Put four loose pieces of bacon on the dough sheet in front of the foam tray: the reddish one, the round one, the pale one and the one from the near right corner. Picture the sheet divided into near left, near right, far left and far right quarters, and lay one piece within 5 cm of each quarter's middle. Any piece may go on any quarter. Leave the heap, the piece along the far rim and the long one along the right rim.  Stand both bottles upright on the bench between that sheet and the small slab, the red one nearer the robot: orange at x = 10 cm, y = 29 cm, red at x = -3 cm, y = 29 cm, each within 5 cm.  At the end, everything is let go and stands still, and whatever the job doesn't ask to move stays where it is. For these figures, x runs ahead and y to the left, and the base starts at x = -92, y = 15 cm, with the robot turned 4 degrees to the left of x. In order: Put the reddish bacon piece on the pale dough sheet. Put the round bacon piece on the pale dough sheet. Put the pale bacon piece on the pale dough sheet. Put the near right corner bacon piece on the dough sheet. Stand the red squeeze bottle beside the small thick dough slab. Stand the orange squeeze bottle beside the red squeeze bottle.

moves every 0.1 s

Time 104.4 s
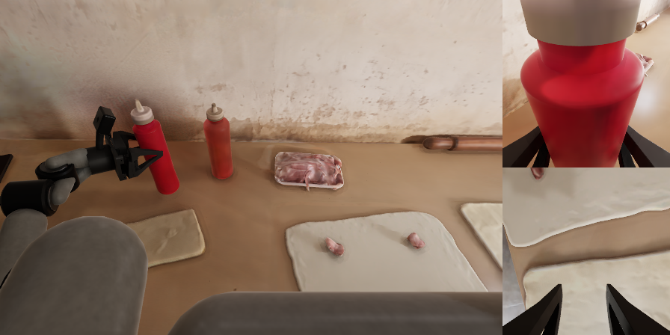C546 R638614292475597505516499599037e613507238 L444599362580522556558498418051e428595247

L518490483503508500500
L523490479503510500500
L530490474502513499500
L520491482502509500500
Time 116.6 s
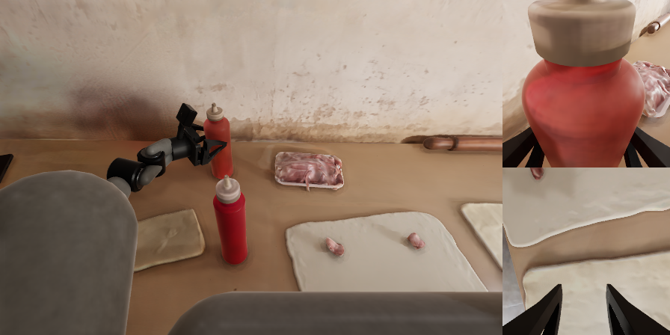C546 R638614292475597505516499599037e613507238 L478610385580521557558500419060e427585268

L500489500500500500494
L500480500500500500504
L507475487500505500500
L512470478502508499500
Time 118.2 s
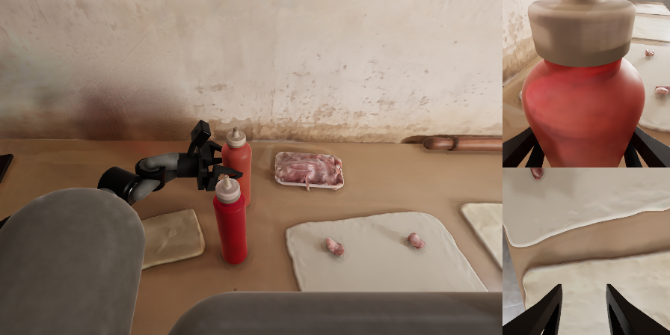C546 R638614292475597505516499599037e613507238 L493608355595523521522497403060e419581259

L507497491503505498500
L505495494503503499500
L504494496502502498500
L504495498502502498500
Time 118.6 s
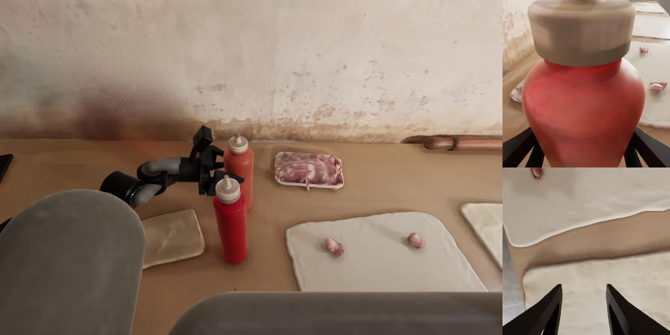C546 R638614292475597505516499599037e613507238 L493610353595523519520498402060e419581258

L504497499503502498500
L503499499503502498500
L502501499
L502500499
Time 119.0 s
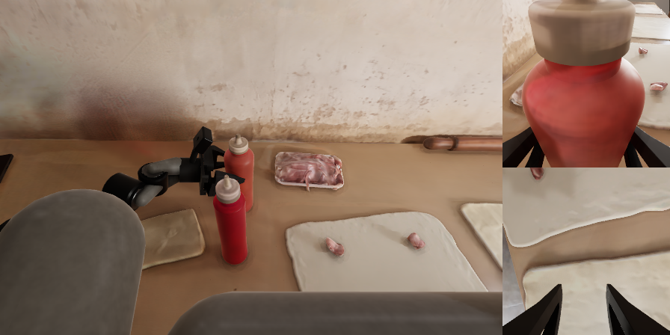C546 R638614292475597505516499599037e613507238 L494610353596521519519500402060e420582258

L502499499
L502499498
L502499498
L502499498
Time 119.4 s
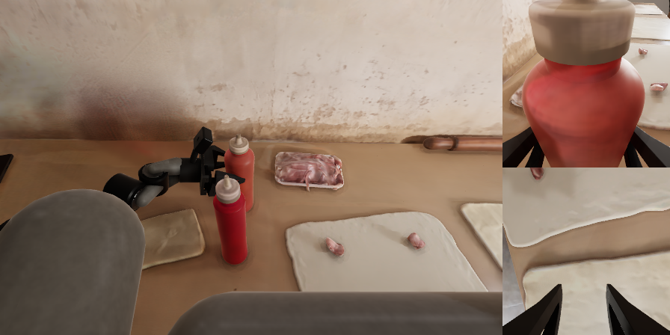C546 R638614292475597505516499599037e613507238 L494610353596521518519500402060e420582258

L501499498
L501499498
hold
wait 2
L500499500500500500531
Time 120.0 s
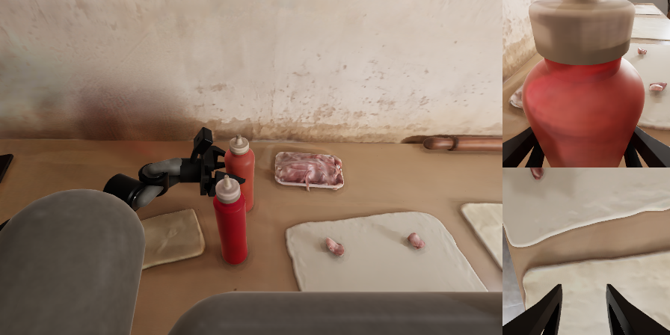C546 R638614292475597505516499599037e613507238 L494610353596521518518500402065e420583258

L500499500500500500531
L500499501500499500520
hold
hold
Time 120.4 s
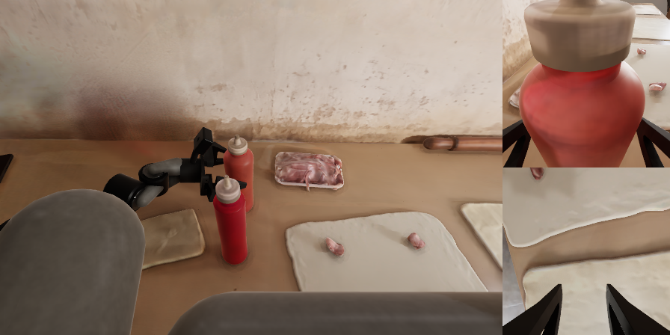C546 R638614292475597505516499599037e613507238 L494610353596521518518500402089e420582258

hold
hold
L485496498
L471493495
L464493493
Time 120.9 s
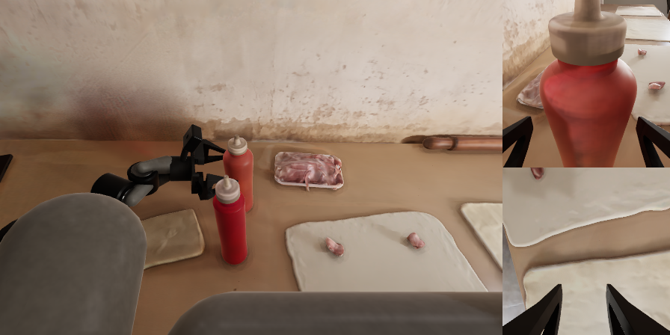C546 R638614292475597505516499599037e613507238 L488607352596520519519502402089e418580257

L475498493
L480500493
L481497494
L480496496
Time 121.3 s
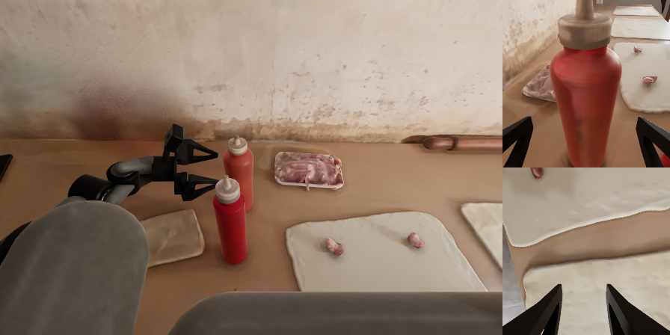C546 R638614292475597505516499599037e613507238 L480605350596520519519502402089e414577254

L484498496
L487500496
L489500497
L490499497
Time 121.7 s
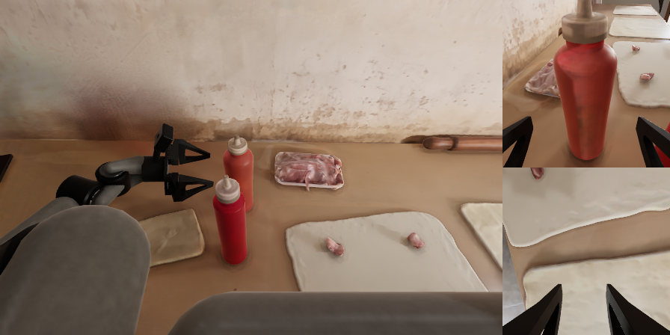C546 R638614292475597505516499599037e613507238 L476605349596521519519501402089e413575253

L490499497
L490499497
L490499498
L492499499
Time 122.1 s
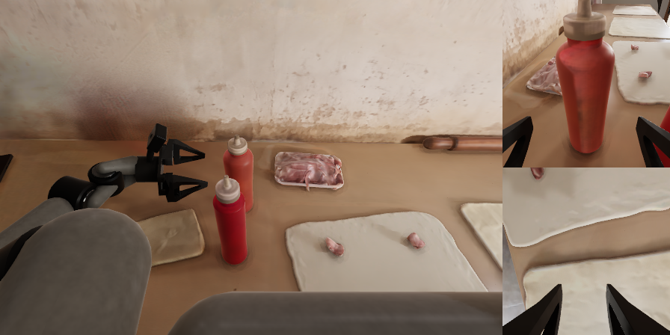C546 R638614292475597505516499599037e613507238 L473604349596521518519501402089e412574252

L496500499
L498500499
L498500499
L498500499
L498500499
L498500499
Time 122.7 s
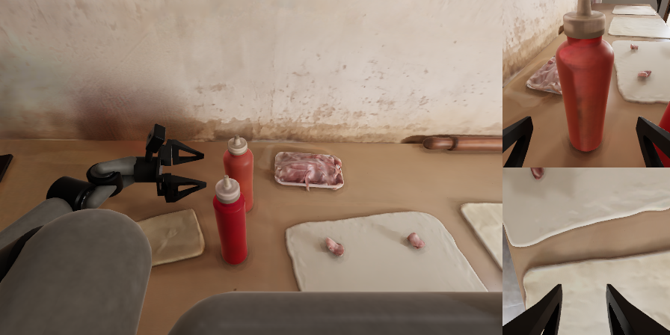C546 R638614292475597505516499599037e613507238 L472604349596521518518501402089e412574252

L498499500
hold
hold
hold
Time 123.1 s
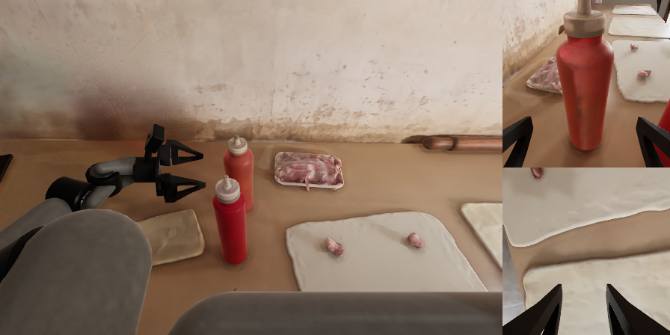C546 R638614292475597505516499599037e613507238 L472604349596521518518501402089e412574252

hold
hold
hold
hold
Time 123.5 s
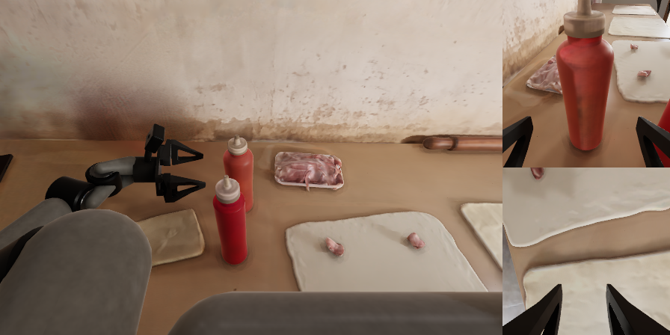C546 R638614292475597505516499599037e613507238 L472604349596521518518501402089e412573252

hold
hold
hold
hold
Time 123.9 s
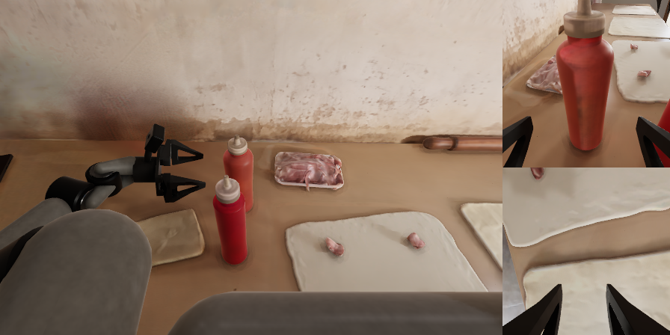C546 R638614292475597505516499599037e613507238 L472604349596521518518501402089e412573252

done
